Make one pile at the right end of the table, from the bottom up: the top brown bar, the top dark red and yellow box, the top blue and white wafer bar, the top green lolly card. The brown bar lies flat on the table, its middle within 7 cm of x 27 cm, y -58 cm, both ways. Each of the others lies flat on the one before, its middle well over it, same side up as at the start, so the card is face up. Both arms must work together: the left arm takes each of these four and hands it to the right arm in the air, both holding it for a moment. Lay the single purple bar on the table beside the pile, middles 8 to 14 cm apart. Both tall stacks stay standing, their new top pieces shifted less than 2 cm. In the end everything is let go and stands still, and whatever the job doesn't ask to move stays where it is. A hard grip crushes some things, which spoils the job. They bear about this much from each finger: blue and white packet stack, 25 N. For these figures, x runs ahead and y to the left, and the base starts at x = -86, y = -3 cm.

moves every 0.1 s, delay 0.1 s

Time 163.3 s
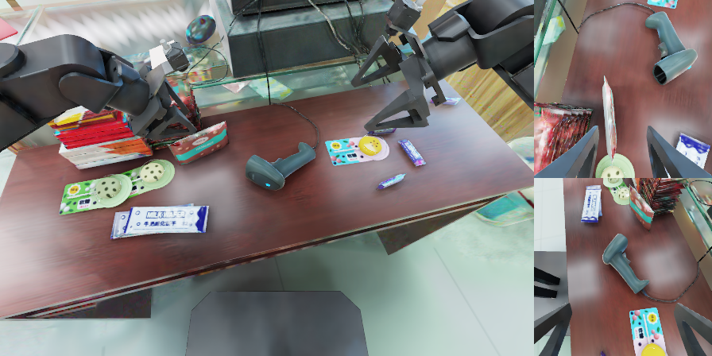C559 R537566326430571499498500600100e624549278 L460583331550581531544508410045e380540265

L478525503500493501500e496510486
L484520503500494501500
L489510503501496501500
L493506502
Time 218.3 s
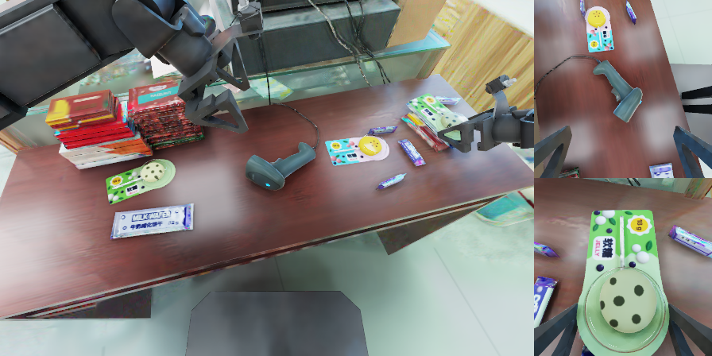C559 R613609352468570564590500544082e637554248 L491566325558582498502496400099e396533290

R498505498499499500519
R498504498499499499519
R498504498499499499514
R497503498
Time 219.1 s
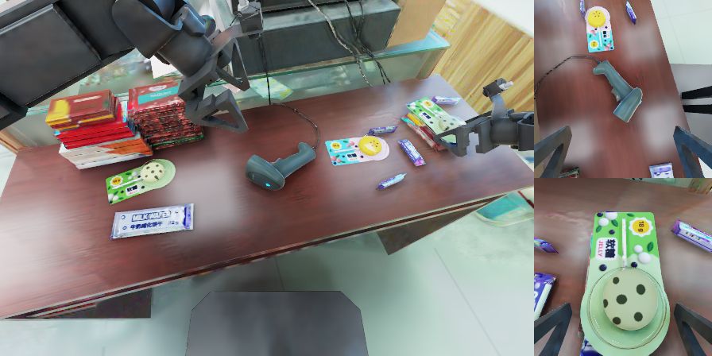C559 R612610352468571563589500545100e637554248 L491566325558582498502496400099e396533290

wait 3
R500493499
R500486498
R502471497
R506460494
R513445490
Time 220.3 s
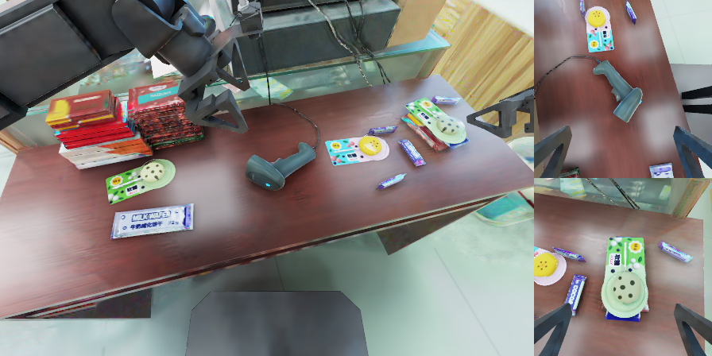C559 R614586345467571562589502546100e644542240 L491566325558582498502496400099e396533290

R505475493e504489490
R503485497e501497494
R502491499
R502494500
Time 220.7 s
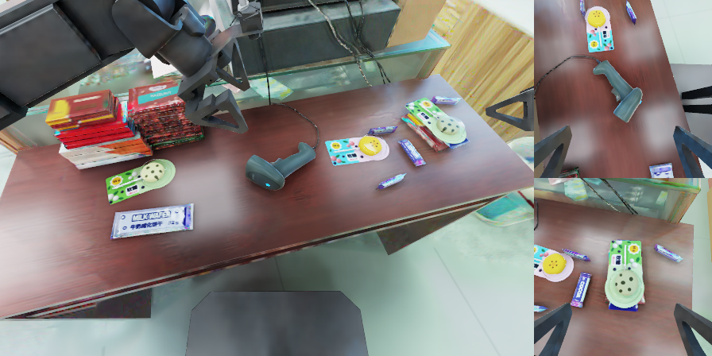C559 R615579342467571562589501546100e646537237 L491566325558582498502496400099e396533290

R503495500
R503494501
R503494501
R503495501
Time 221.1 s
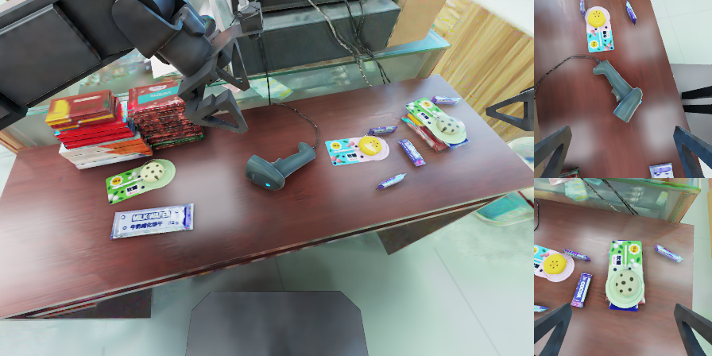C559 R615579342467571563589501546100e646537237 L491566325558582498502496400099e396533290

R502497500
hold
hold
hold
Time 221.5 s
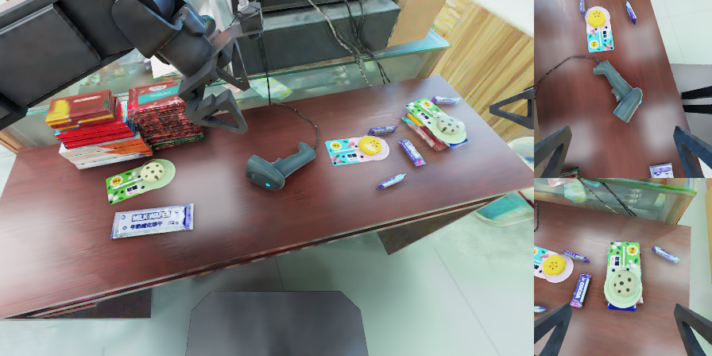C559 R616578343468570563589500545100e646537236 L491566325558582498502496400099e396533290

hold
hold
hold
hold
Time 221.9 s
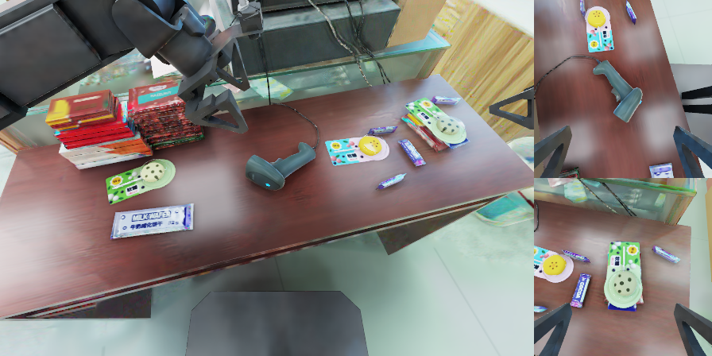C559 R616578343468570563589500545100e646537236 L491566325558582498502496400099e396533290

hold
hold
hold
hold
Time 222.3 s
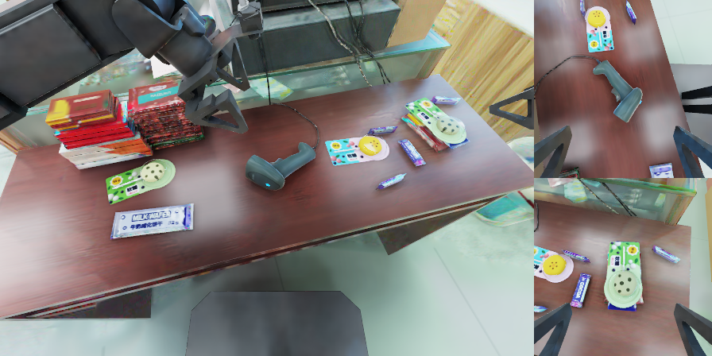C559 R616578342468570563589500545100e646537236 L491566325558582498502496400099e396533290

hold
hold
hold
hold
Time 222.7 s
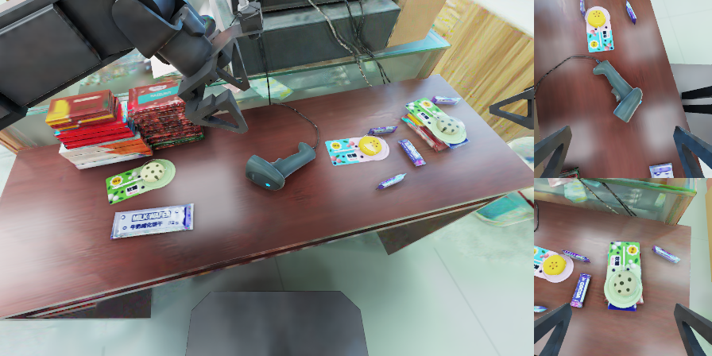C559 R616578342468570563589500545100e646537236 L491566325558582498502496400099e396533290

done
